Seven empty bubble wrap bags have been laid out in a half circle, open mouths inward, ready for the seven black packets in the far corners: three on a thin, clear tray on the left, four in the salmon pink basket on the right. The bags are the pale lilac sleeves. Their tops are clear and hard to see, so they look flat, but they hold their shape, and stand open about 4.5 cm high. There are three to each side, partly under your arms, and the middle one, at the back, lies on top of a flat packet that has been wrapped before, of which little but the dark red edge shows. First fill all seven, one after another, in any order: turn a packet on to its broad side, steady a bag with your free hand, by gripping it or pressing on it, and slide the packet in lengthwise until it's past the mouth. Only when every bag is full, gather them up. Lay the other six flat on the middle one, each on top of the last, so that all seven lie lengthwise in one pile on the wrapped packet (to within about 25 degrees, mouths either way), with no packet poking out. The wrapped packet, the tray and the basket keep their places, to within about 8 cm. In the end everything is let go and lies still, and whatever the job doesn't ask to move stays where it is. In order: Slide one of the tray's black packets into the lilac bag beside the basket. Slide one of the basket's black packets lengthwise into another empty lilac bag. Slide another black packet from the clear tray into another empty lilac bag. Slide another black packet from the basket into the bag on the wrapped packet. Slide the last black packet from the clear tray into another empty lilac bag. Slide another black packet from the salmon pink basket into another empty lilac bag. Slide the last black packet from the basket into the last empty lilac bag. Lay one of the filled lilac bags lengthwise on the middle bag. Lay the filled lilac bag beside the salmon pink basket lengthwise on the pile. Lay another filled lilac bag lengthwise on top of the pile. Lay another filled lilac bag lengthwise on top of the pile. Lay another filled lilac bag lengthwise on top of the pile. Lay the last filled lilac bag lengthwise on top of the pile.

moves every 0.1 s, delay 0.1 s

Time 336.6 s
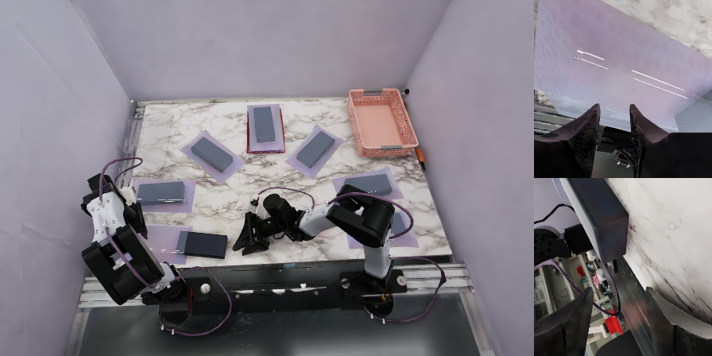C561 R480733314412543481544590499053 L402728323496600509592500538029

R485492507500501504500 L503506496
R484490508501501504500 L503506496
R482491507501501504500 L503506496
R481493506501501504500 L503506496
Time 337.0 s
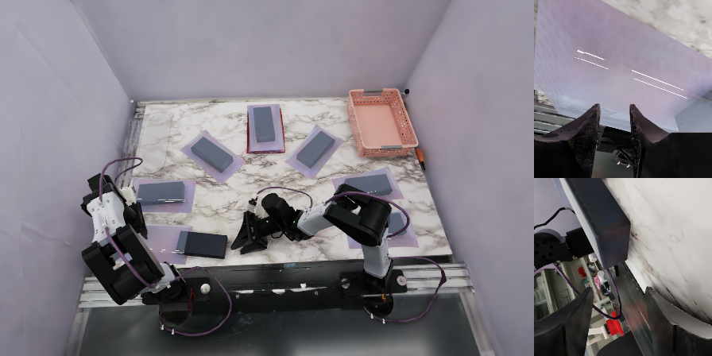C561 R478733315411542481543590498053 L402728323496600509592500538029

R484495505500501503500 L503506496
R487495506500502503500 L503506496
R489493508501502503500 L503506496
R490492508501502503500 L503506496
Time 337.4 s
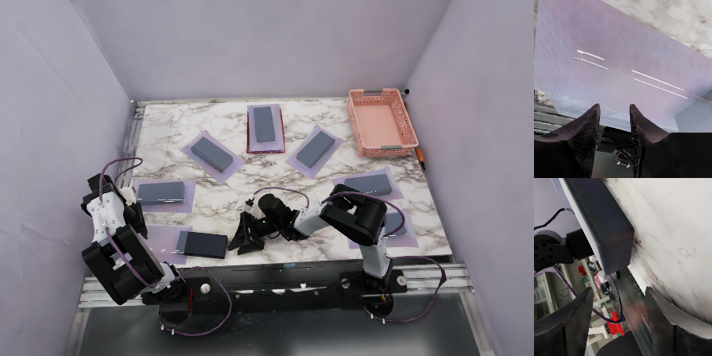C561 R476734314412542480543590498053 L402728323496600509592500538029

R490492508501502503500 L503506496
R491492507501502503500 L503506496
R492494507501502503500 L503506496
R495496505 L503506496
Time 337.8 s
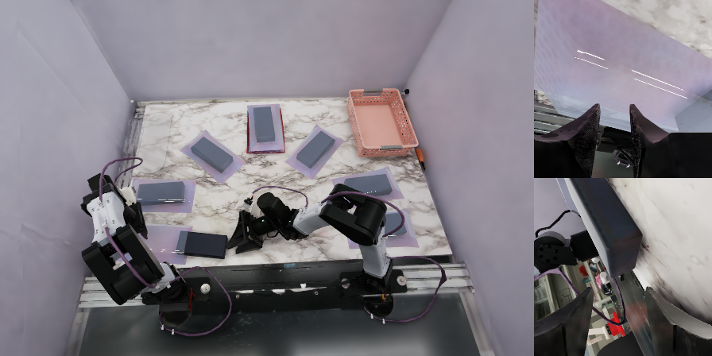C561 R474732315411541481542591498053 L402728323496600509592500538029

R497499503 L503506496
R499499502 L503506496
L503506496
L503506496
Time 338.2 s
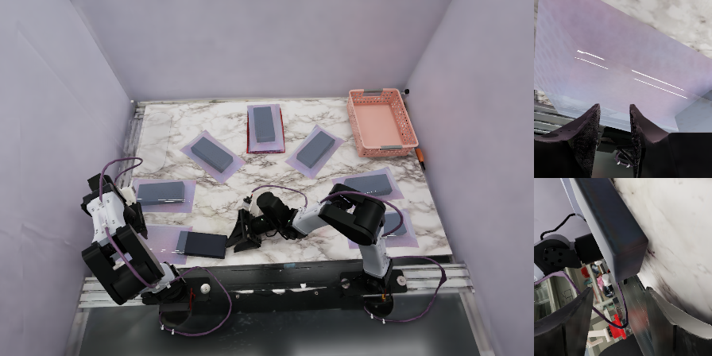C561 R473732316410540482541591498053 L402728323496600509592500538029

L503506496
L503506496
R488499501501502501500 L503506496
R475497501501505503500 L503506496
R465497502502506505500 L503506496
R463497502502507506500 L503506496
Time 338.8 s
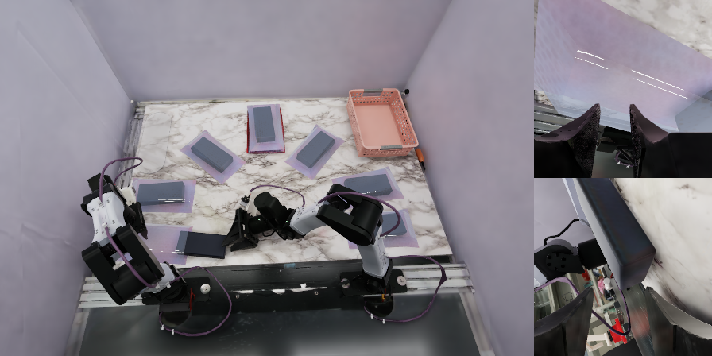C561 R469731316409538484539592498053 L402728323496600509592500538029

R465498505502508506500 L503506496
R465496508503509507500 L503506496
R464494508503509508500 L503506496
R463494508503509508500 L503506496
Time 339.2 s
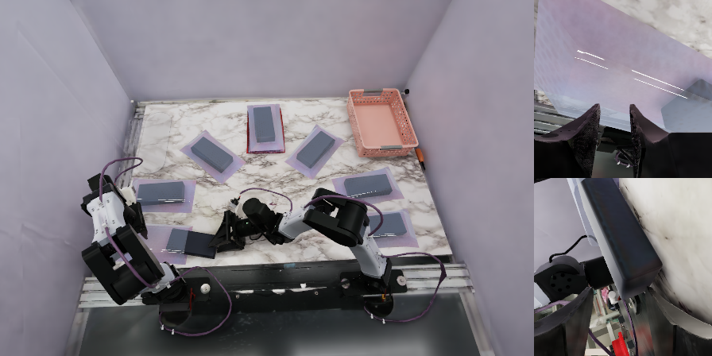C561 R459732316407534490535594498053 L402728323496600509592500538029

R463494508503508508500 L503506496
R463494508503509508500 L503506496
R464494508503509508500 L503506496
R465494507503509508500 L503506496
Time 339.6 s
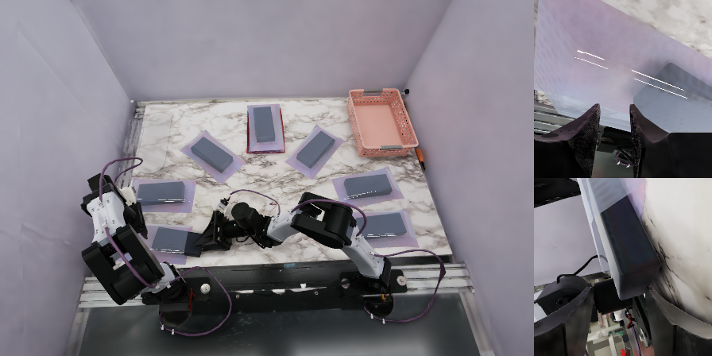C561 R447732317404528496528596498053 L402728323496599509592500538029

R467495506502508507500 L503506496
R470497506502507506500 L503506496
R476499505501506504500 L503506496
R480498504501504503500 L503506496
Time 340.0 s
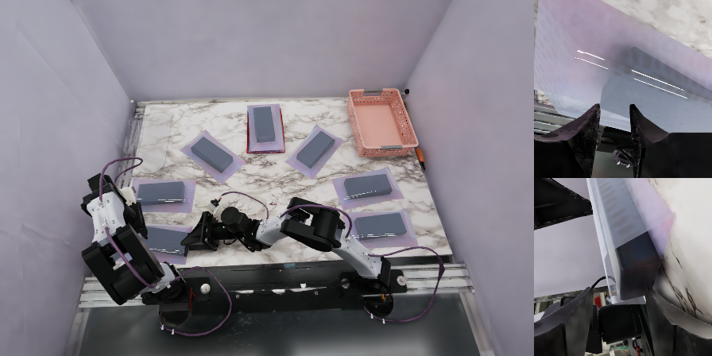C561 R437732318403523502522597499053 L402728323496599509592500538029

R484497503501503502500 L503506496
R487497502 L503506496
R489499501 L503506496
R490501500 L503506496
